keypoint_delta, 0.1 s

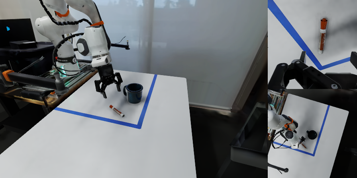R -114 411 599, 21 95 -22, 71 0 70, 88. Camera 517, 0 53 85, 100 0 0

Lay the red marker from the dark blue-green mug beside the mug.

R502500498500500500501500500
